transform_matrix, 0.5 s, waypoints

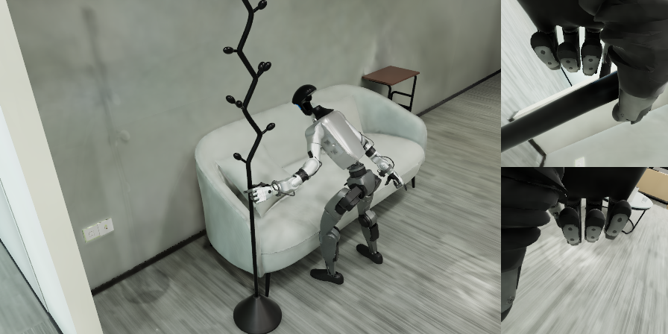R -364 -214 574, 17 -2 -99, 99 3 17, 91, tips -27 -51 133, -35 -166 122, -3 -86 83, 11 -90 81, 23 -97 75. L 143 550 839, 100 -3 -2, 3 100 -2, 34, tips 2 77 136, 4 126 138, 9 90 84, 21 93 81, 32 98 73. Camera -759 1975 1915, 46 -74 -49, -86 -51 -3
right matrix: -0.030 0.985 0.170 -0.364 0.999 0.034 -0.023 -0.214 -0.028 0.169 -0.985 0.574; gripper: 0.091; thumb: -0.027 -0.051 0.133; index: -0.035 -0.166 0.122; middle: -0.003 -0.086 0.083; ring: 0.011 -0.090 0.081; little: 0.023 -0.097 0.075
left matrix: -0.020 0.028 0.999 0.143 -0.020 0.999 -0.028 0.550 -1.000 -0.021 -0.019 0.839; gripper: 0.034; thumb: 0.002 0.077 0.136; index: 0.004 0.126 0.138; middle: 0.009 0.090 0.084; ring: 0.021 0.093 0.081; little: 0.032 0.098 0.073

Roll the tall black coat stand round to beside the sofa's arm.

right matrix: -0.030 0.985 0.169 -0.365 0.999 0.034 -0.023 -0.214 -0.029 0.169 -0.985 0.574
left matrix: -0.003 0.049 0.999 0.147 -0.011 0.999 -0.049 0.547 -1.000 -0.011 -0.003 0.845; gripper: 0.000; thumb: 0.006 0.086 0.132; index: 0.007 0.114 0.134
